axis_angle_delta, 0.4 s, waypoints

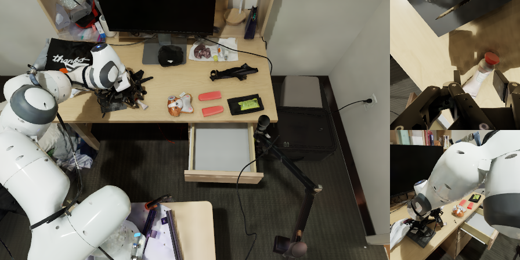R 635 -15 22, -14 -27 -95, 91 -42 -2, 46. Camera -67 -272 1080, 45 -2 -89, -4 -100 0

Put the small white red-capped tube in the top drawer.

position: 0.5 -0.2 -0.5; rotation: -0.67 -0.62 -0.40 0.6; gripper: 4.6
